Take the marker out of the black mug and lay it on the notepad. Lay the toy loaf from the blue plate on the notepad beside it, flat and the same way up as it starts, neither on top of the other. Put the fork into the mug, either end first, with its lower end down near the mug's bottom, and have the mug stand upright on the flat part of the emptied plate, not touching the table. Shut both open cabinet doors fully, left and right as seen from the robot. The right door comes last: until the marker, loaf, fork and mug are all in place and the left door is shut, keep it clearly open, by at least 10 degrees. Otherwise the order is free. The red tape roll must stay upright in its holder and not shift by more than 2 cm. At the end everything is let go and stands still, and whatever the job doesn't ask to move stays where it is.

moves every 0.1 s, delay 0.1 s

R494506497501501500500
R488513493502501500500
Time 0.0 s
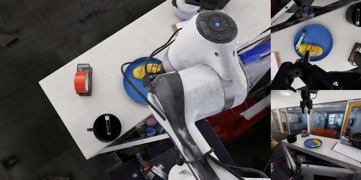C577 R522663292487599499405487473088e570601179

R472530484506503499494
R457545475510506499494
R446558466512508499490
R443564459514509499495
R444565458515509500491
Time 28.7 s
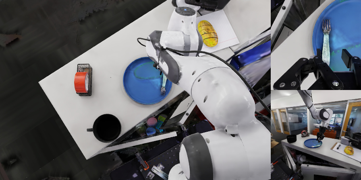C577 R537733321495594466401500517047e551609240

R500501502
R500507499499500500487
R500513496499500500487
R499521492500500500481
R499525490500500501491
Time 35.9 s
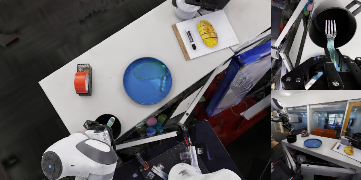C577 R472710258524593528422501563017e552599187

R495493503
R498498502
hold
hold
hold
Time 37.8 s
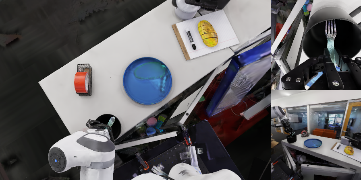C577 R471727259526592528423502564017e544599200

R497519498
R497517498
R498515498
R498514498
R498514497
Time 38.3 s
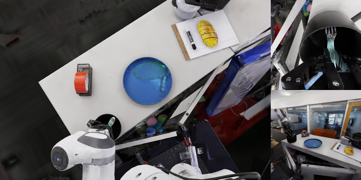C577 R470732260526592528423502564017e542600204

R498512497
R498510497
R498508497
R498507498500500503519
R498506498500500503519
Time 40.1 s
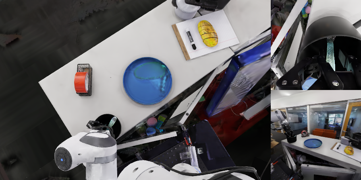C577 R469735259524593529423500563036e541600205

R485452491496501502500
R480455503487500506500
R476463515480499510500
R477481525475499513500
R478497531473499513500
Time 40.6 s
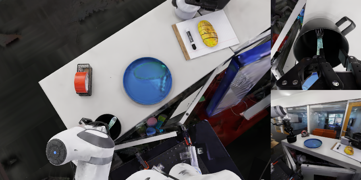C577 R463724260516597519424499565036e544599201

R482519523478498510500
R482537514483498507500
R485540503489498504500
R487534497492498503500
R490520497494498502500
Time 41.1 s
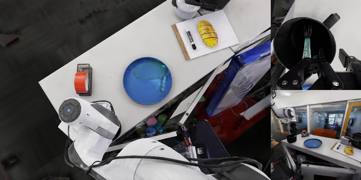C577 R460731268505600500425504565036e541601212

R493508499496498501500
R495501500497498500500
R495499501498498500500
R496499501498498500500
R496499500498498500500
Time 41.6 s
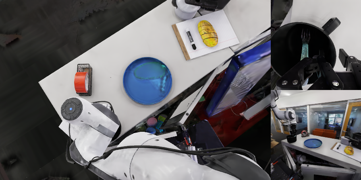C577 R458735268504600498424504565036e539602216

R497500499498498500500
R498500498
R499500497
R499500497
R501499497
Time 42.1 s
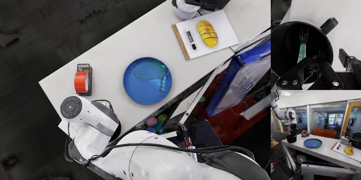C577 R457735268504600498423504564036e538602217

R501499498
R501499499
hold
hold
hold
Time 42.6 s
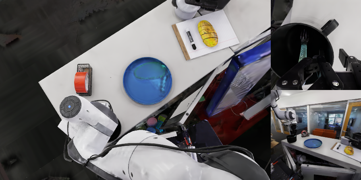C577 R457735268504600496423506564036e538602217

R501500500500500500464
R501500500500500500464
R501500500500500500467
R501499500500500500476
R501499500500500500485
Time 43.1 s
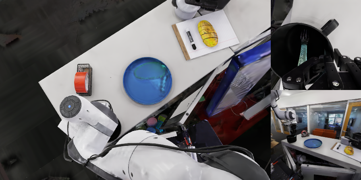C577 R457735267504600496423506564010e538602217

R501499500500500500494
R501499500500500500495
R501499500500500500495
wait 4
R501491500
R501483500
R505473506501497500495
R509466512501495500495
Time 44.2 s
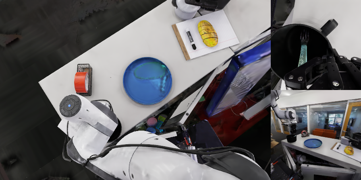C577 R458733267504600495423506564005e539602216

R525467530501486500495
R539471546501478500495
R551479560501472500495
R557486566501469500495
R559492568500466500495
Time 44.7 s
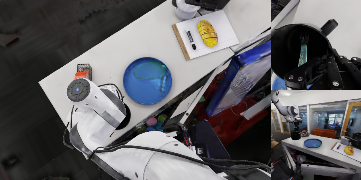C577 R469722280505600497411506544005e544600211

R559495568501465500495
R558498568501464499495
R556501568502465498495
R547508561502469498495
R539515555502473498495
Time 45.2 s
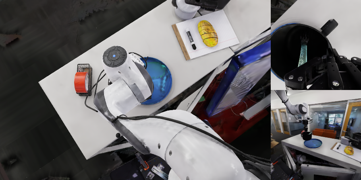C577 R492719304504600498400504503005e548600215

R524524540502481498495
R512531529502487499495
R502533519502493499495
R498533514503496499495
R498526513503497499495
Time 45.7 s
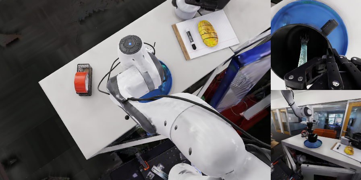C577 R501726313505600498401504484005e548602222

R498520512504498499495
R499514511504498499495
R499510511504499499495
R500508510504499499495
R500507510504499499495
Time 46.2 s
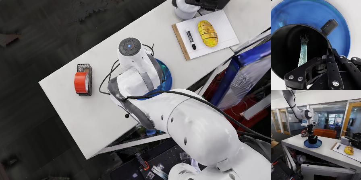C577 R500731314505600497402504483005e547603226

R500507510504499499531
R500507510504499499531
R499507510504499499529
R500507507503500500521
R500507504501501500512
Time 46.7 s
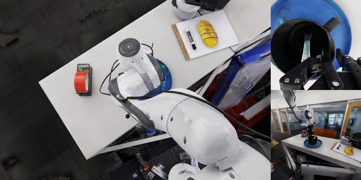C577 R500732315505600500402505481028e547603226

R500504502
R500502501
hold
hold
hold
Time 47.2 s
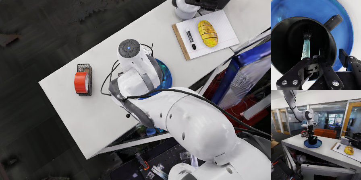C577 R500733316505600500402505482036e546604228

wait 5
R500492499
R500483499
R500466497
R501450495
R499448479499497498500
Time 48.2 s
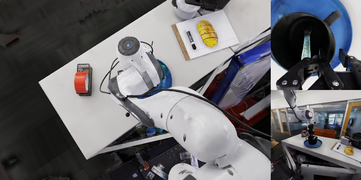C577 R500728318506600502402506482036e547603225

R495453465498494496500
R490473439497489493492
R487490421496485491492
R487508408496482489488
R490517404496481488494
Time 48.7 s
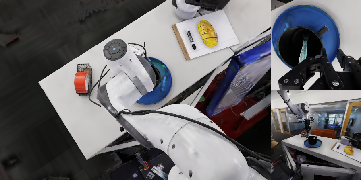C577 R494718302513599500405513471026e547600214

R494522406497481487490
R496523409498481486495
R496523412499482486491
R496523413499482487495
R496524415500482487491
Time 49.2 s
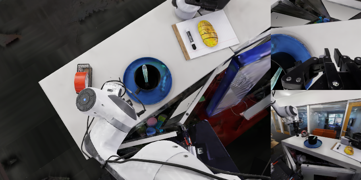C577 R488727272527596501417524450013e546599205

R497525417500482488495
R499529420502483489492
R500534422503484490500
R505545431506486494495
R508554439509488499500
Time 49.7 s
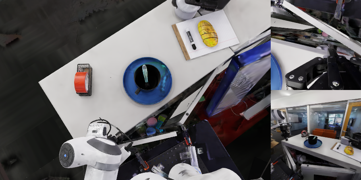C577 R484738241539591510434536434002e543599201

R511558456511491504500
R514558468511493507500
R513554480509496508500
R510550486507497507500
R506548490506499506500
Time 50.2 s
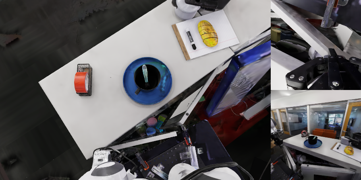C577 R487759228532590530440544433000e533602208

R503547493505499506500
R502540494503500504500
R500533494501500503500
R498521495
R497512497
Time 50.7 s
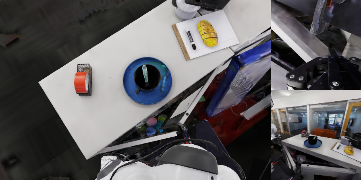C577 R488771227527589536439545435000e524608219

R498505498
R499502499
hold
hold
hold
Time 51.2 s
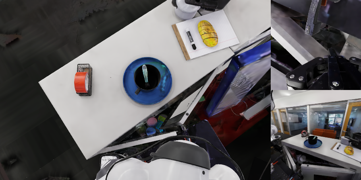C577 R487773226526590536438544435000e521610220

hold
hold
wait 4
R500499505502499502500
R499499510504499503500
R497499519508498506500
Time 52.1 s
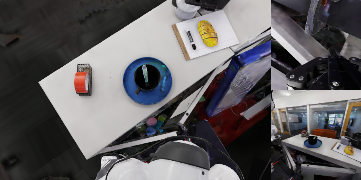C577 R487773227525590536438544435000e521610220

R495499526510498508500
R494498529512497509500
R493498531512497510500
R492497532513497510500
R491496534513498509500
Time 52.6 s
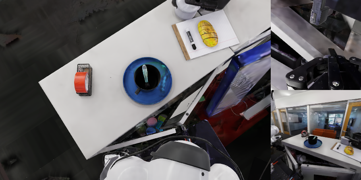C577 R485774235512587548436544437000e521610220

R492496529511499506500
R493496526510500504500
R492497521508500503500
R492498516506500503500
R491499514505500502500
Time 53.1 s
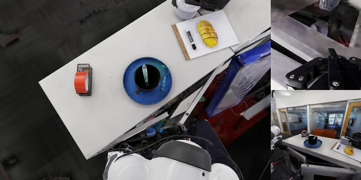C577 R484773243506583555434545440000e521610221

R490500513504500501500
R490500513504500500500
R490500513503500500500
R490501513503500499500
R490501512
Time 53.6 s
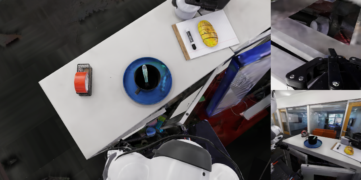C577 R483772244505582556433545441000e521610221

R491501511
R492501510
R494502509
R495502508
R496502507
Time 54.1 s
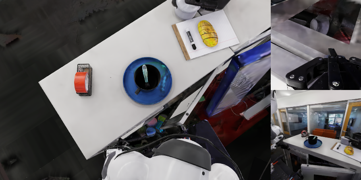C577 R481772246505582557432545441000e520611222

R496501505
R498501502
R498499502
R497498502
R497498502
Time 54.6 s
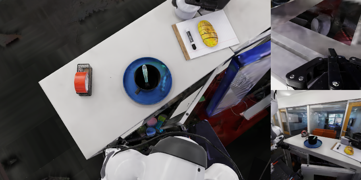C577 R481773247506581558434547441000e519612222

R497498502
R497498502
R497498502
R497498502
R497498502
R497498502
R501493496
R506488490
R508478488496501498500
R510468485492502494500
R512464485488503492500
R514463486486504492500
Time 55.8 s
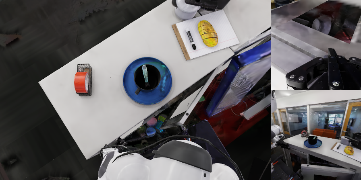C577 R480769246510582556435548441000e522609220

R517466487485504492500
R517468490485503492500
R519470491485503493500
R521472492484504493500
R527471498483505494500
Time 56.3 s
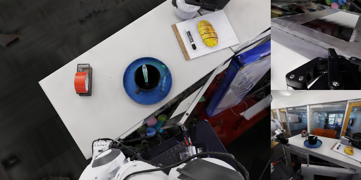C577 R480757245524589540438545436000e533603211

R533469504483505494500
R546469518482506497500
R556469529481507500500
R569475542483508505500
R576481549484509509500
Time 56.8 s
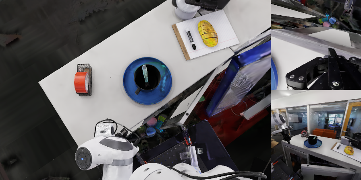C577 R491745253530595513435530430000e545599204

R580487550486509512500
R578491549486510514500
R575494546488510515500
R573496544489510515500
R573499541492509515500
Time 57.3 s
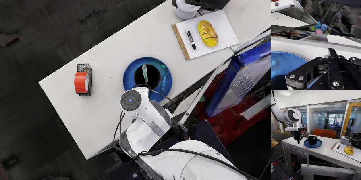C577 R517739274518598493426509434000e556598202

R573500540493509514500
R575503536496509513500
R578506532497509512500
R580509527499509512500
R581511523501509511500
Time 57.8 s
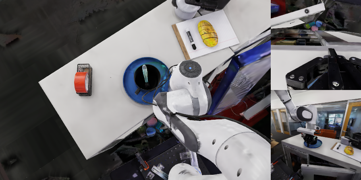C577 R546737290499599487420491441000e562598206

R583513521503510510500
R583514521504510510500
R584518521505509510500
R584522522505509509500
R581536521505509508500
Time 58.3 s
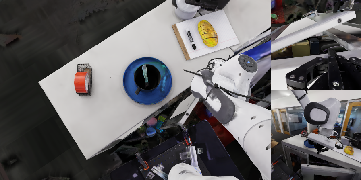C577 R577739299482598492417481448000e565600215

R576548520504508506500
R560567515501506504500
R547581511499505502500
R528583506498504501500
R515580502498503499500
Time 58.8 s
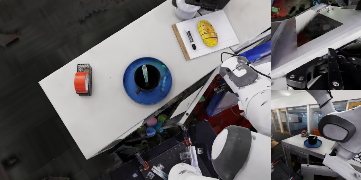C577 R601753305472596501416476452000e566607236

R508562500498503499500
R504545499498503498500
R504526498499503499500
R504514498500504499500
R504508496501504499500
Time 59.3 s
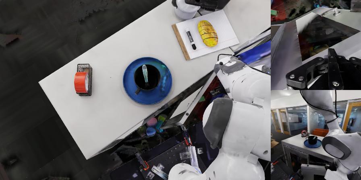C577 R602771307473596498416475451000e567618253

R504506495501504499500
R503506494500504499500
R502506493500504499500
R501506493500504500500
R500505493500503500500
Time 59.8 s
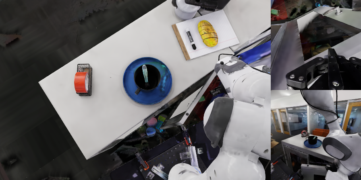C577 R603772307473596499416476452000e568619253

R499503494
R499501496
R499499499
R499498500
R499498500
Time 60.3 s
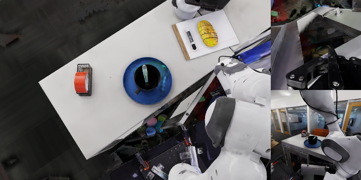C577 R604774305473596500414476454000e569619253

R499498500
R499498500
R499498500
R499498500
R499498500
R499498500
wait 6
R496500504502500501500
R492500507504501502500
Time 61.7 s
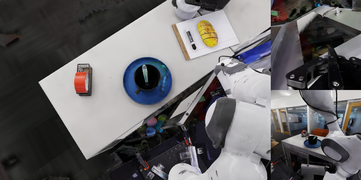C577 R603773305473596500414476454000e569619253

R484500513508501505500
R478500517511501507500
R476500519513501509500
R477499519514502509500
R475498522514502510500
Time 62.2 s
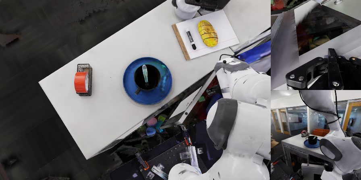C577 R597774310467594511415475453000e570619252

R476497522513501509500
R481497518510500507500
R484497516508500506500
R488498514506500505500
R491498512505500505500
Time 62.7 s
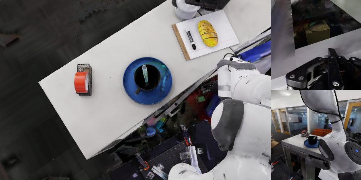C577 R589773316460588524416475452000e572619252

R493498511504500504500
R494499512503500503500
R495499512502500503500
R494499513502499503500
R494499515502499503500
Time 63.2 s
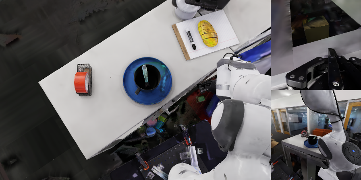C577 R587773318459587526416475451000e572619252

R496499514
R497500512
R499501510
R499501509
R500501508
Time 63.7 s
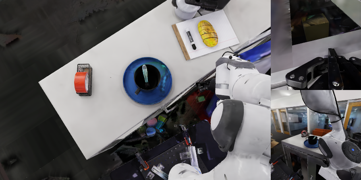C577 R585773320458587527417475450000e572619252

R500501508
R500502507
R500503506
R500504504
R499504503
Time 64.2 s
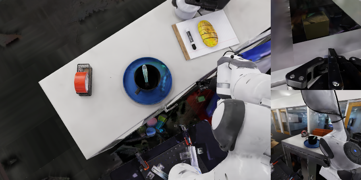C577 R586772321457586528417474450000e573619252

R499503502
R498501502
R498500502
R498499502
R498499501
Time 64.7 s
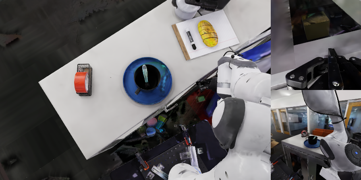C577 R586773321456586527417473450000e573620253

R498499501
R498499501
R498499501
R498499501
R498499501
R502497496
R506494490
R514484479500500499525
R522474467499500500525
R525464461499500500540
R524456457499501500540
R517460461499502501540
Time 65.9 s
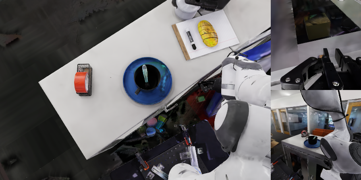C577 R591769319457586528418475449024e574618250

R509466466498502501540
R503478471497502501540
R501488475497502501540
R501494477496502501533
R502496478496501501524
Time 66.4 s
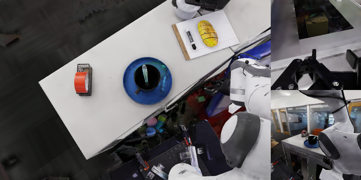C577 R594760315457585530418476449068e574612242

R503497479496501500516
R503496480496502500507
R503496483497502500500
R501495489
R500496494
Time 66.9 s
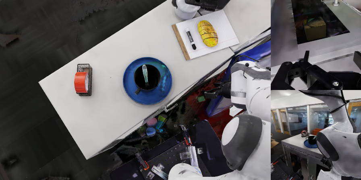C577 R594760310457586527417474450088e574611240

R499498499
hold
R500502502
R500502502
R500502502
R501502502
R501502501
R502502501
R502502501
R502502501
R502502501
R502502501
R501502501
R501502501
R501502502
R501501502
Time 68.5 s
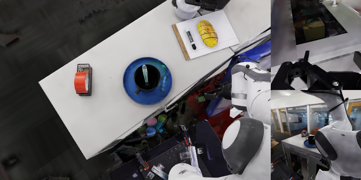C577 R594759309457586527417474451088e573610239

R501501502
hold
hold
hold
